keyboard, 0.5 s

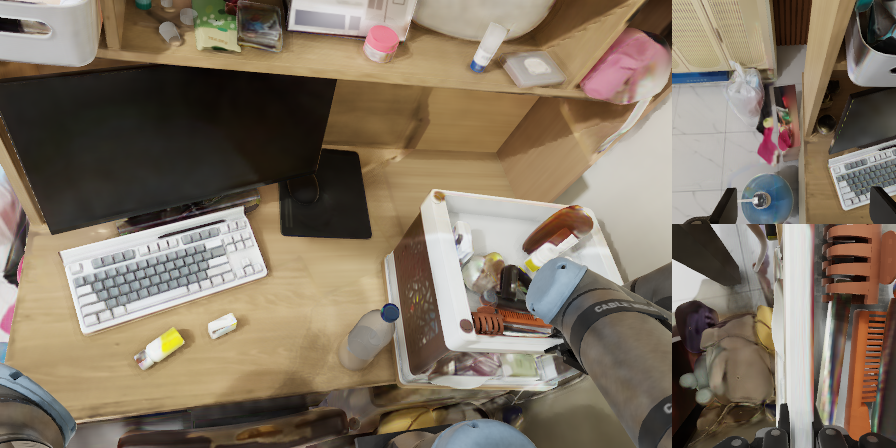R 547 674 273, -1 100 7, -5 -7 100, 15. L -416 321 315, -10 87 48, 98 1 18, 88. Camera 947, 20 81 55, 97 -24 0

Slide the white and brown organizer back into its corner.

R> a1 r3 s2 x15
